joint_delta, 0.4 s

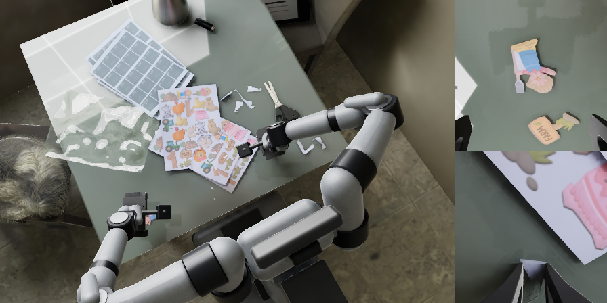R joints -54 53 -91 -117 22 58 -19, 279 -157 12, 0 0 -100, 99 -15 0, 16. L joints -66 80 -99 -111 -19 4 -42, 264 318 56, 1 0 -100, -91 41 -1, 86. Camera 33 128 1391, 21 -11 -97, -46 -89 0

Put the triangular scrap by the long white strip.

R499501496498497502505490 L500500500500500500500501
